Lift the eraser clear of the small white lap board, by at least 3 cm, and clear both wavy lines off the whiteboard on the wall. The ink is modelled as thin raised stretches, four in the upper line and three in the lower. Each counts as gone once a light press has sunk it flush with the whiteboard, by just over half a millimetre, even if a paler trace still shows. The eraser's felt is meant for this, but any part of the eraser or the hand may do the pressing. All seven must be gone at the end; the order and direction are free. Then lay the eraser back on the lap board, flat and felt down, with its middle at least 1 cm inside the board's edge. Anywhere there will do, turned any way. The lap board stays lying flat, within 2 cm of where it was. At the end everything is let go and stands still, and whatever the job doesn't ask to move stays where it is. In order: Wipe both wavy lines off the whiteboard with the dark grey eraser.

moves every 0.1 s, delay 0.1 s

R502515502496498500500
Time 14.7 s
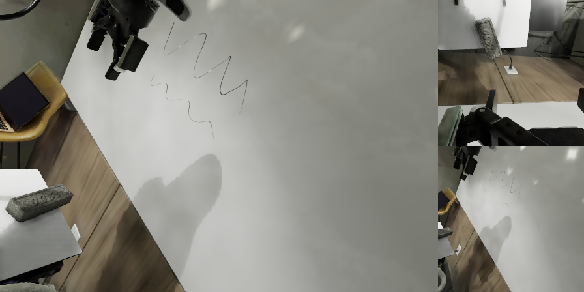C514 R444528366484597520417476550088e381460257

R503529505493496500500
R504528505493496500500
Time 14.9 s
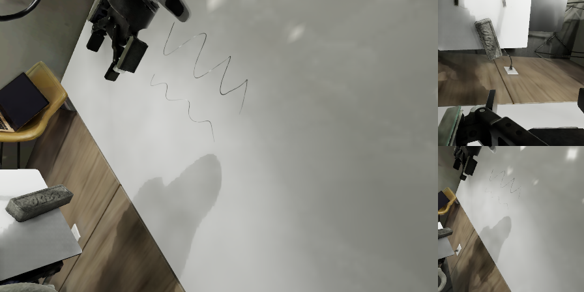C514 R444530366484597518417477550088e381460257

R506535508492495499500
R508539509491493499500
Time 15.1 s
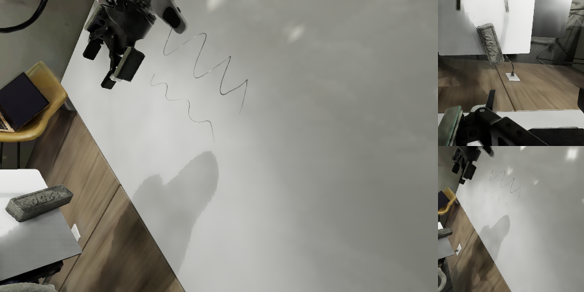C514 R444534366483597514416478550088e383458260

R508542509490493499500
R508545510489492499500
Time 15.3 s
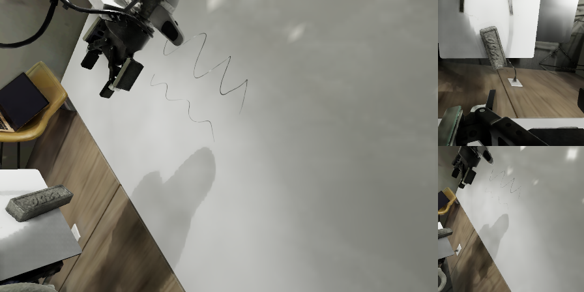C514 R444540367482598509415480549088e386456264

R509547511489492499500
R509546511489492499500
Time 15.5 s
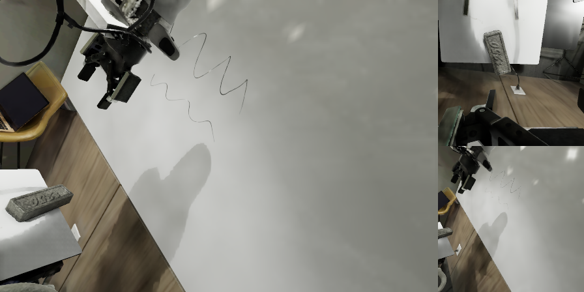C514 R445547367482598503414482547088e389455269

R509546512489492499500
R510545512488492499500
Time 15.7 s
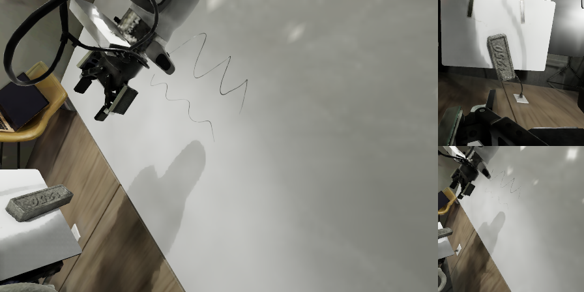C514 R445554368481598497412485545088e392453275

R511543513489492499500
R511543514489492499500
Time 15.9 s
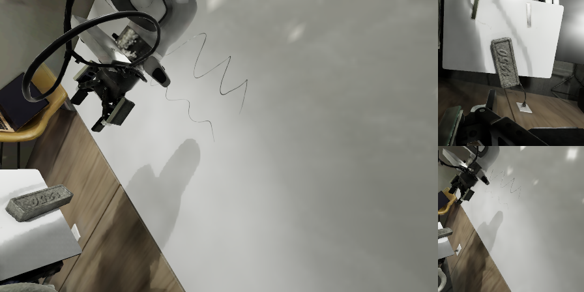C514 R446562369482598491411487543088e396452281

R511544514488491499500
R511544514489492499500
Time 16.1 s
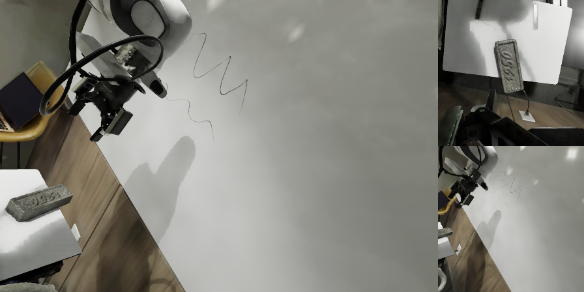C514 R447568370482597484409490540088e400452288

R510545514489492499500
R510546513489492499500
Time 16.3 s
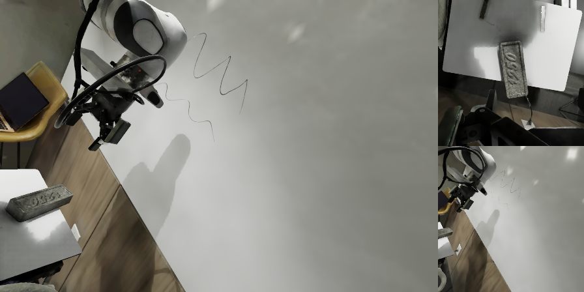C514 R447575371483596478408492537088e404452295

R509543512489493499500
R508531511492495499500
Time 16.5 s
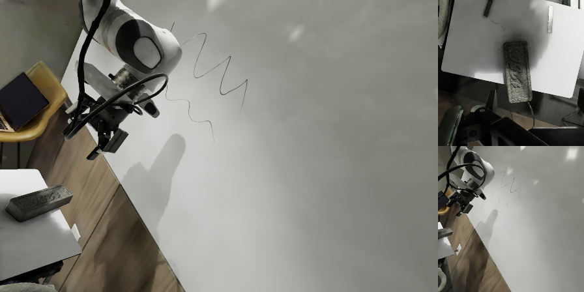C514 R448582371484595472406494534088e408454302

R507526510493496499500
R506521509494497499500
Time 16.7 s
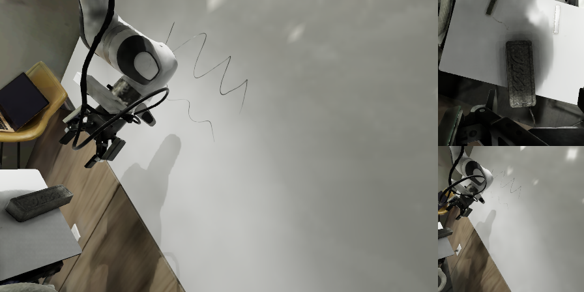C514 R448588372484593467405495531088e411455308

R506519508495497498500
R505517507495498498500
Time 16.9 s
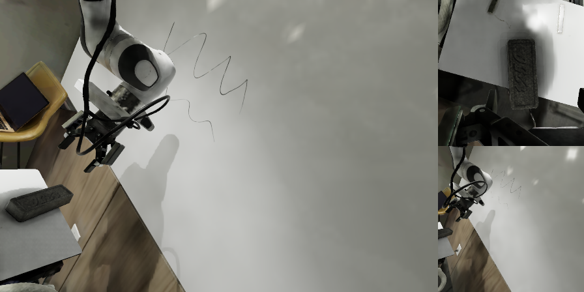C514 R449591372484592464405495529088e413457312

R504514506496498498500
R504512506497499498500
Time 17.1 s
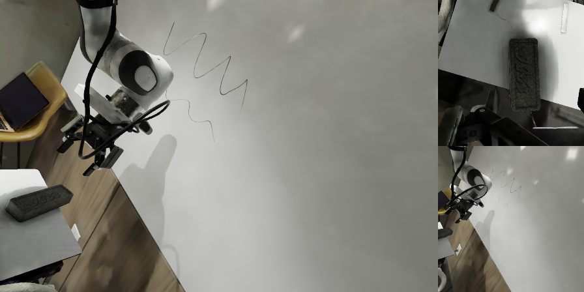C514 R449594372485591462404496528088e414458315

R504510506497499498500
R504509506497499498500
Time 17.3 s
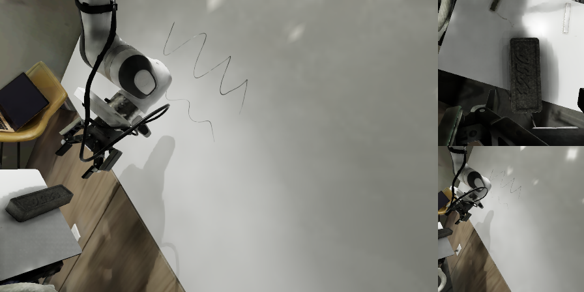C514 R449596372485590460404496528088e415459316

R504509506497499498500
R504508506498499498500
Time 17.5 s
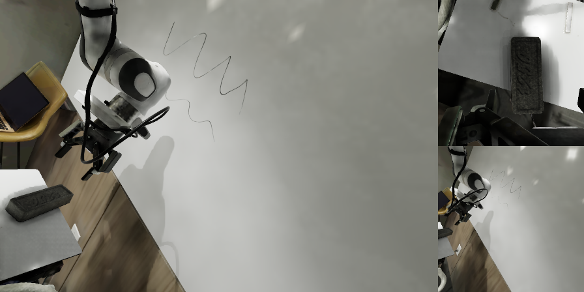C514 R449597372485590459404496527088e416460318

R503505506498499498500
R503502505
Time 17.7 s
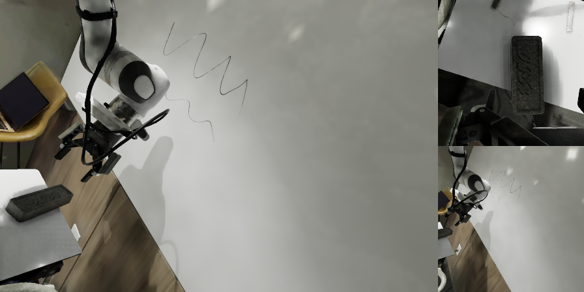C514 R449599373485590458404497526088e416460319

R503500505
R503499505
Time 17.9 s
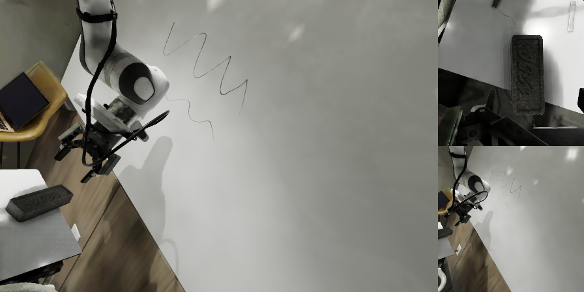C514 R449599373485589457403497526088e417461320

R503498504
R503498504
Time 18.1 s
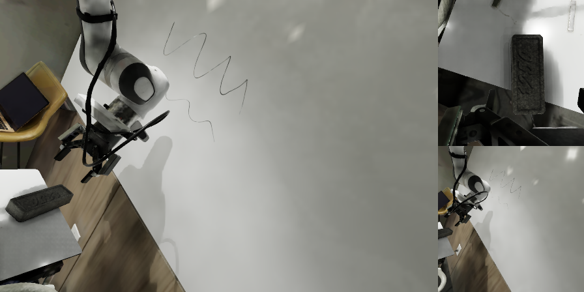C514 R449599373486589457403497526088e417461320

R502499503
R501499502
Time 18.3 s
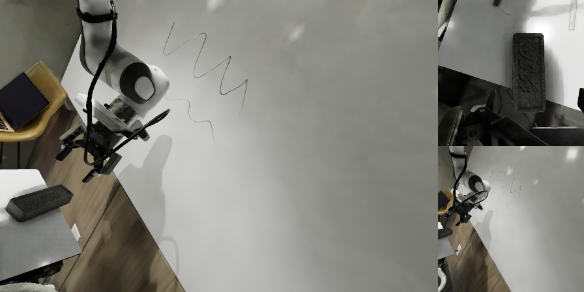C514 R450599374487589457403498526088e417461320

hold
hold
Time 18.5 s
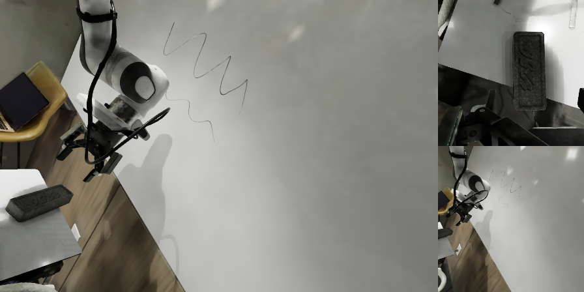C514 R450599374487590457403499526088e417461321

hold
hold
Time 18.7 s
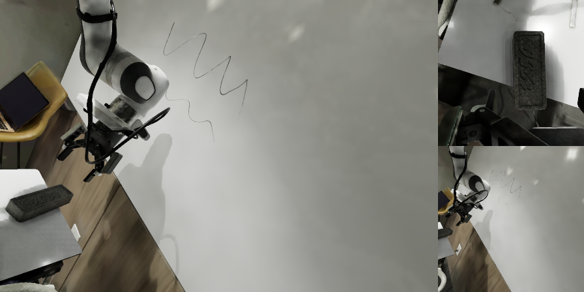C514 R450599374487590457403499526088e417461321

hold
R498510494496501501500
R497520489492501502500
R496531485488500503500
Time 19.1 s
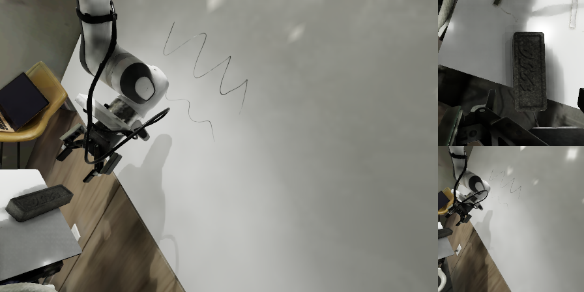C514 R450600373487589456404499526088e417462322

R496535485486500504500
R497534487487500504500
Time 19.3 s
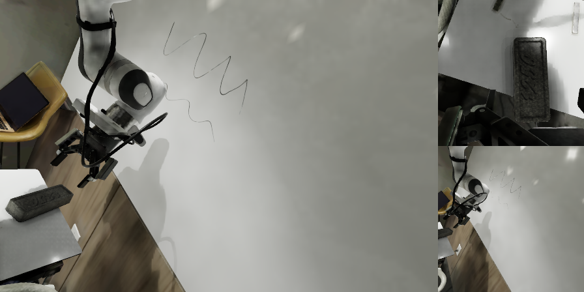C514 R449604370486586451404499526088e419464325

R498529490489500503500
R499523493492500502500
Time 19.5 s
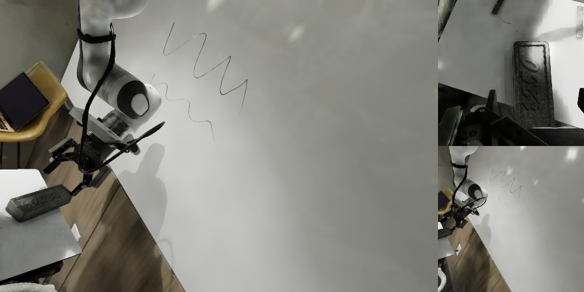C514 R448609368484582445404499526088e421467329

R500516494494500502500
R500511495495500501500
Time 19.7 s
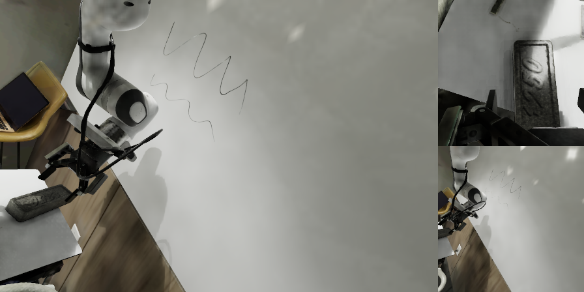C514 R448613367483580442404499526088e423470333

R500508495496500501500
R500507495497500501500
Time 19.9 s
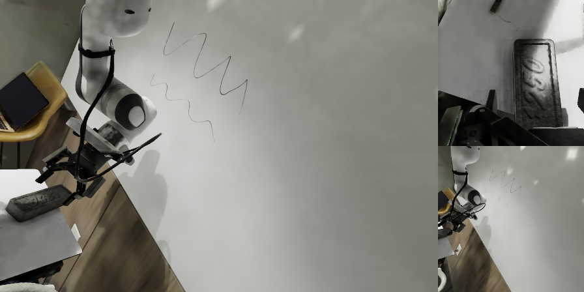C514 R448615366483579441404499526088e424472335

R500507495
R500507495497501501500
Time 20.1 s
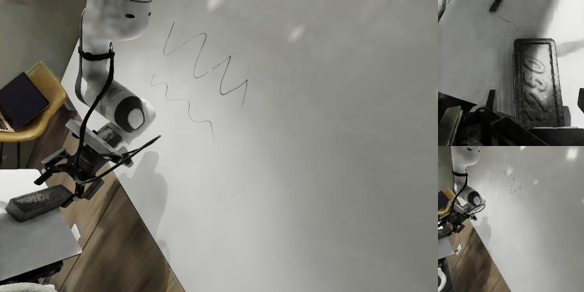C514 R447617366482578440404499526088e425473336

R501506495
R501504496
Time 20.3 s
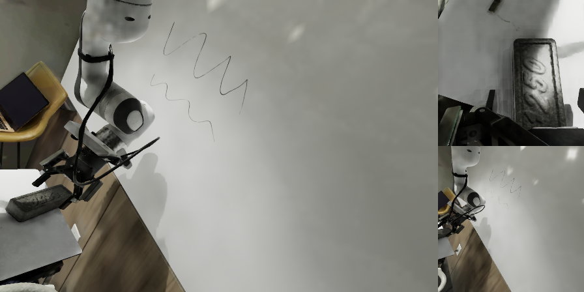C514 R447618365482577439404498526088e425474336

R502501497
R502499498
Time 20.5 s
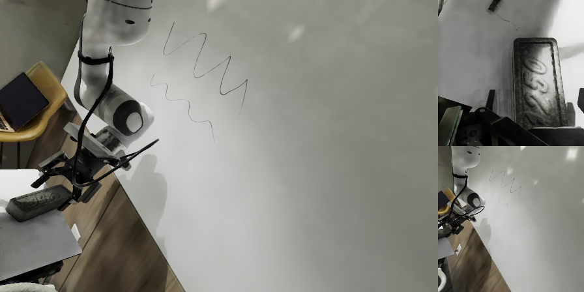C514 R447619365482577438404498527088e425474337

R502498498
R501498498
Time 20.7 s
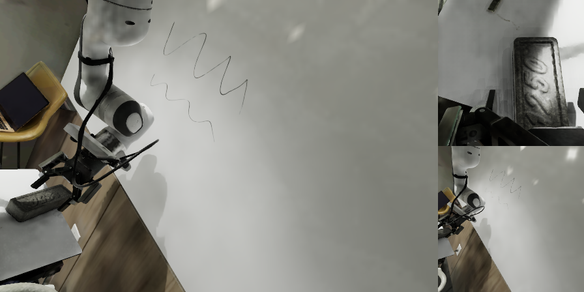C514 R447619365482576438404498527088e425475337

R501499498
hold
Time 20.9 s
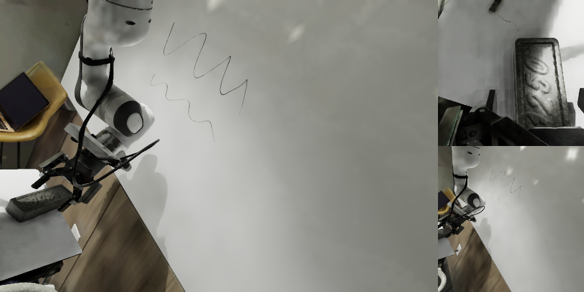C514 R447619365481576438404499527088e425475337

hold
hold
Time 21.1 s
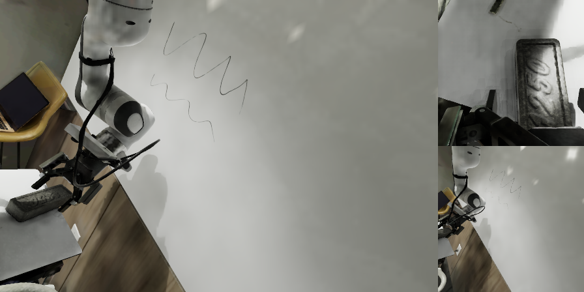C514 R448619364482576438404499527088e425475337

hold
hold
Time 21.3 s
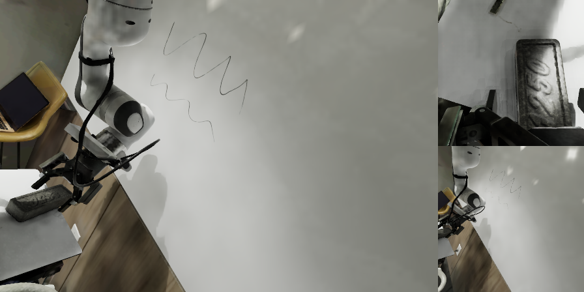C514 R448619364482576438404499527088e425475337

hold
hold
R499499500500500500460
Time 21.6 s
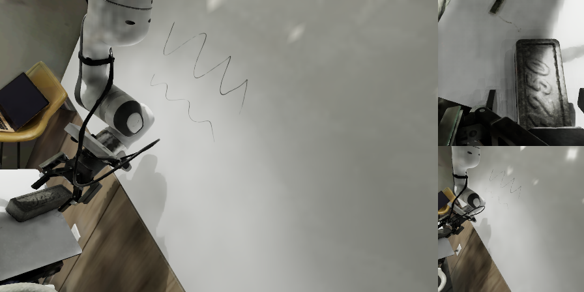C514 R448619364482576438404499527088e425475337

R499499500500500500460
R499499501500500500460
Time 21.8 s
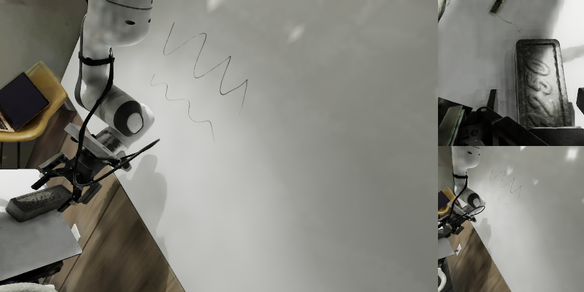C514 R448619364482576438404499527081e425475337

R499500501500500500460
R500500500500500500460
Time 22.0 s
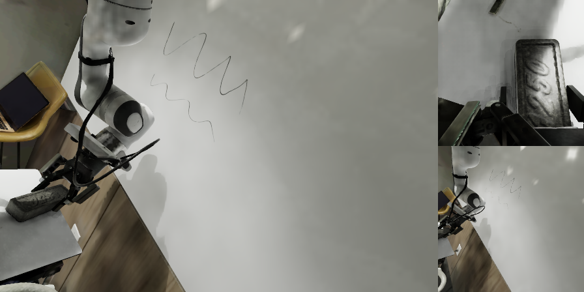C514 R447619364482576438404499527061e425475337

R500500500500500500460
R500500500500500500460
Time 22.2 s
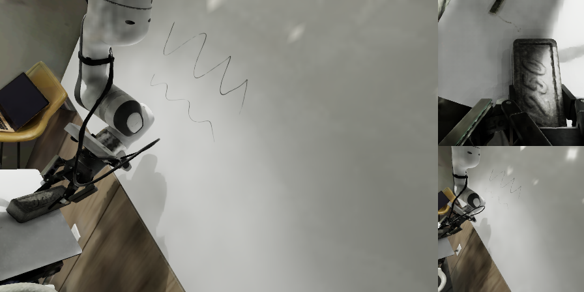C514 R447618364482576438404499527049e425475337

R500500500500500500460
R500500500500500500460
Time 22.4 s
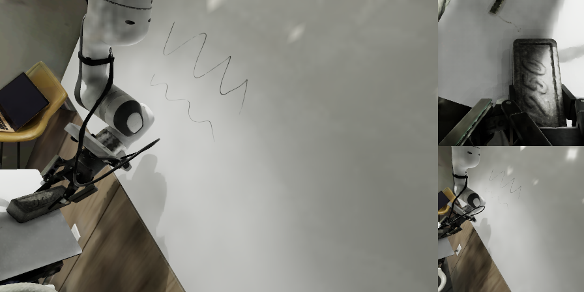C514 R447618364482576438404499527049e425474337

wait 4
R500483500502500499490
R500465500503500498490
R503444501510502495490
